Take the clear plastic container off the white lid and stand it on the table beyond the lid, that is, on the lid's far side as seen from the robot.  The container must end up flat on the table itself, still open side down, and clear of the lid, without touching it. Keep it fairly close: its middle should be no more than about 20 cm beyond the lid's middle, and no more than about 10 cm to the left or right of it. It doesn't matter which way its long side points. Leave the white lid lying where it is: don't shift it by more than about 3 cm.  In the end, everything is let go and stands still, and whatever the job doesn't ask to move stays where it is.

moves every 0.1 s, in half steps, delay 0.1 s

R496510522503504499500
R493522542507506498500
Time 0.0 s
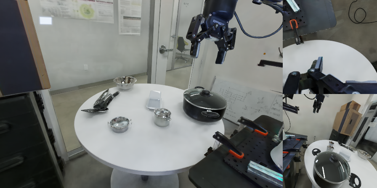C526 R541528349486595471407478472086e638439289

R488534568510510497500
R487544587513512494500
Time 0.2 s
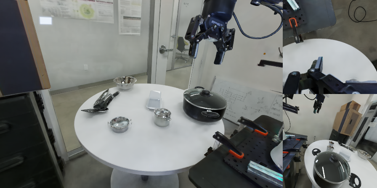C526 R541529351485595473406477473086e637438290

R485550597514512492500
R486538578511508493500
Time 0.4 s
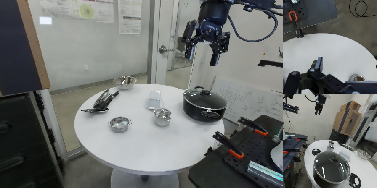C526 R540532356485596476406479475086e634437292

R484536577509508493500
R479534584511508493500
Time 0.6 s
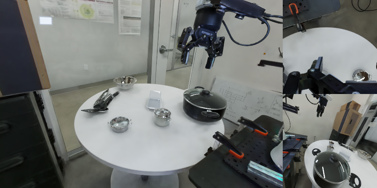C526 R539536362485597479405480477086e630435295

R478536594513510494500
R482530577510508495500
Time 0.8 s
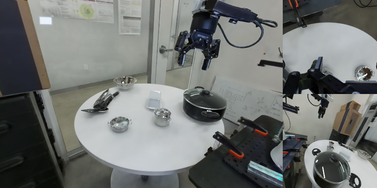C526 R538539367486597482404482478086e627433298

R482532578508510495500
R479534584511510493500
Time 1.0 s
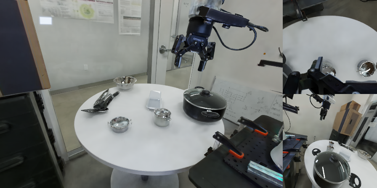C526 R538541372486598484404483479086e623432301

R478538594513512494500
R480532576510510495500
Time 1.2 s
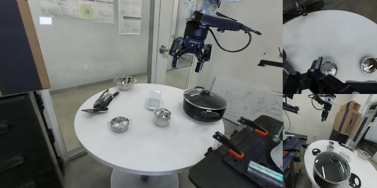C526 R537544377486598487403484481086e620431305

R480536578508510495500
R478538583511510493500
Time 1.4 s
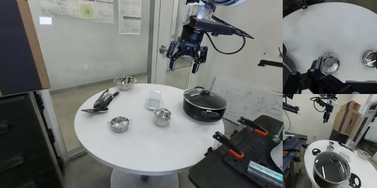C526 R536547382487599490403485483086e617430309

R476542593513512494500
R478532575510510495500
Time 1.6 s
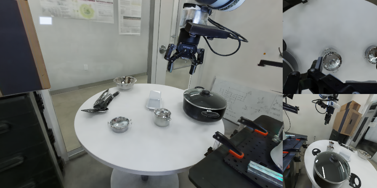C526 R535549387488599493402487485086e614430313

R478536577508510495500
R478538583510510495500
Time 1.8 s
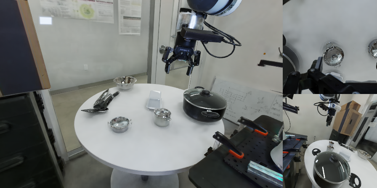C526 R534552392489599495402488486086e610430318

R476542593512512496500
R480536576510510497500
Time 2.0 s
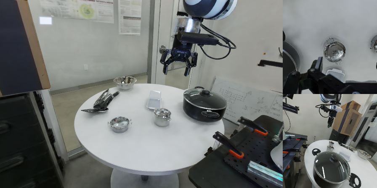C526 R533555397490599498401490488086e608430322

R480540578508510496500
R478542583510512497500
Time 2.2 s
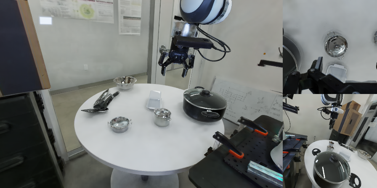C526 R533558402491600501401491490086e605430327

R476544593512512496500
R478536575510510497500
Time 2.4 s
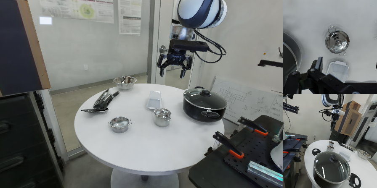C526 R532561407492600504401492492086e603431332

R478540577510510497500
R478544582510512497500
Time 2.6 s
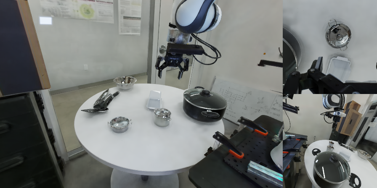C526 R531564412493600506400493494086e600432337

R479548592511512498500
R482540578509510499500
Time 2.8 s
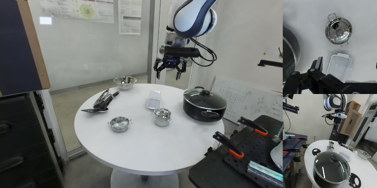C526 R530567417494599509400494496086e598434341

R481544580511510500500
R481548585511512498500
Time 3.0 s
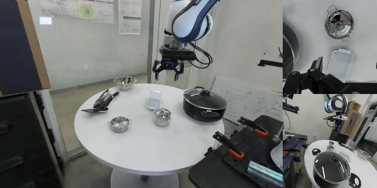C526 R529570422495599511400495498086e596436346

R479552592514512497500
R479542573511510498500
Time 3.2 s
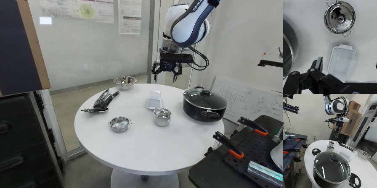C526 R529573427496599514400496500086e594438351

R477546575511510498500
R478550577511510498500
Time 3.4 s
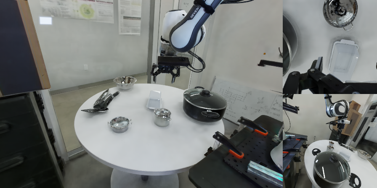C526 R528577432497599516400497503086e592441355

R478554588514512497500
R480544571511510498500
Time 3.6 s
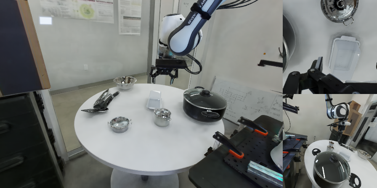C526 R528580436498598518400497505086e590444359

R479550573511510498500
R480554576513510499500
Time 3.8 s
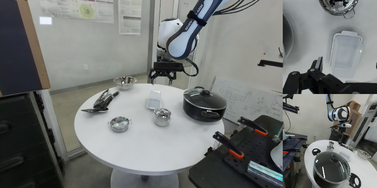C526 R527584441500598520400498507086e587447362

R481560585516510497500
R482550570513508499500
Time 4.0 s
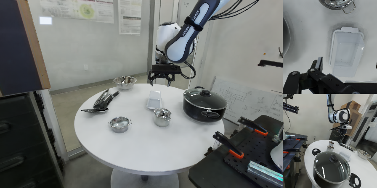C526 R526588445501597523400499510086e584450365

R484552567511508498500
R484550560511508498500
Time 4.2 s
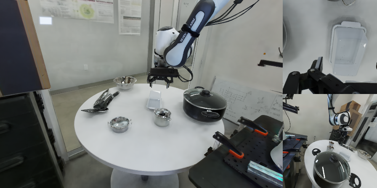C526 R526592449502597525401499512086e581454367

R485544558513508499500
R486540555513508499500
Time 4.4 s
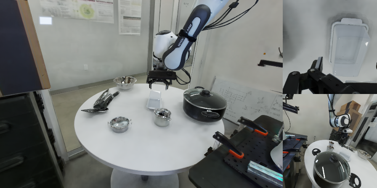C526 R526596453503596527401499514086e579457369

R487534546511506498500
R488528538509506499500
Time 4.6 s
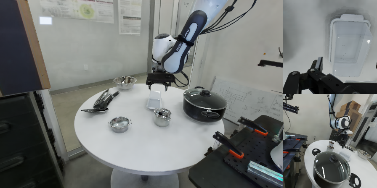C526 R525599455504596528401500515086e576460371

R490522533509504499500
R491518529509504499500
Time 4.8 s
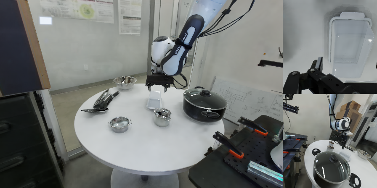C526 R525601457505595529401500517086e574462372

R494514528509502499500
R493514525508502501500
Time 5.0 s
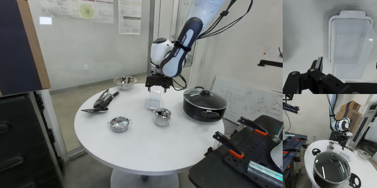C526 R525603458506595530402500517086e573464372

R493514525506502500500
R494512523506502500500
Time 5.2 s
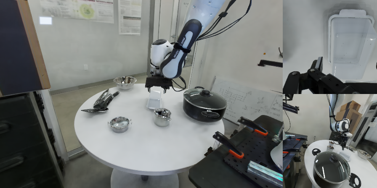C526 R525604459506595531402500518086e572465373

R494508521506502500500
R493502519506502500500
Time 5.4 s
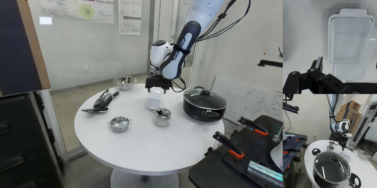C526 R525605459506595531402500518086e572466373

R494498515
R493496514
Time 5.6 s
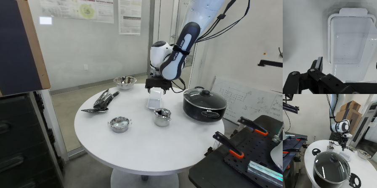C526 R525606460506595532402500519086e571467373

R495496513
R496496511
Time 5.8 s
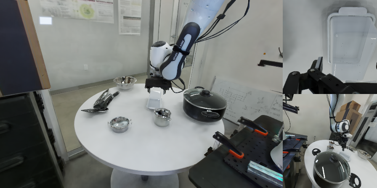C526 R525606460506594532402500519086e571467373

R497500508
R499500504
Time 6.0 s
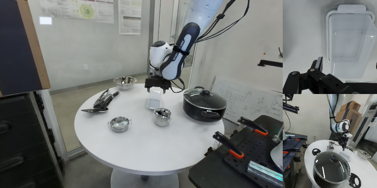C526 R524605461506594533402500519086e571467373

hold
hold
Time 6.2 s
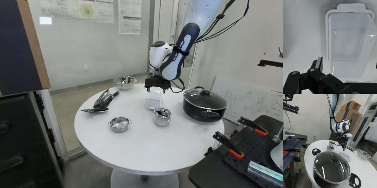C526 R524605461506594534402500519086e571467373

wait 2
R493506506
R490510511
R490512511
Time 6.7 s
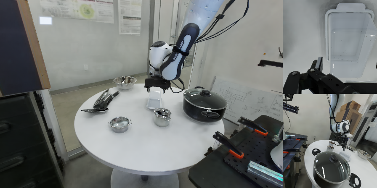C526 R524605462506594534402500519086e570468373

R492516510
R495520509
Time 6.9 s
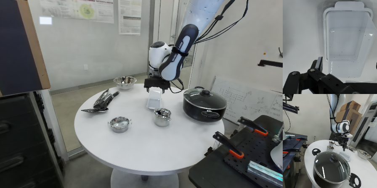C526 R523606463506594534402500519086e570469374

R497520508
R499520508
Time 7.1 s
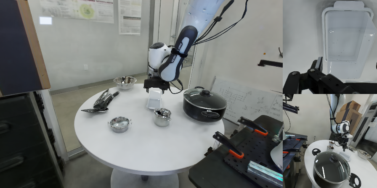C526 R523607463506594534402500519086e569470374

R499518508
R501518509
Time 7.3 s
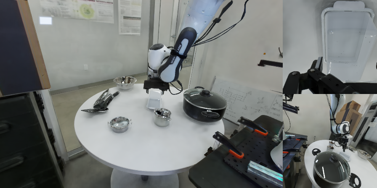C526 R523609464507594534402500518086e569471375

R502512507
R500508504
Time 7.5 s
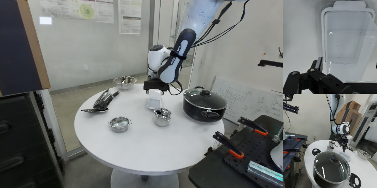C526 R523610464507594534402500518086e569472375

R500504504
hold
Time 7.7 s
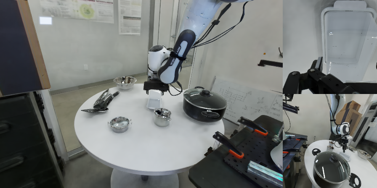C526 R523610464507594534402500518086e568473375

hold
hold
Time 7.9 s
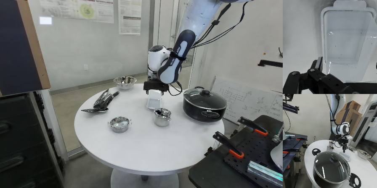C526 R523610464507594535402500518086e568473375

hold
hold
hold
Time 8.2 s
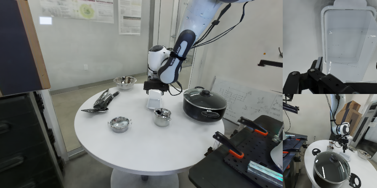C526 R523610465507594535402500519086e569473375

R497502497
R495502496
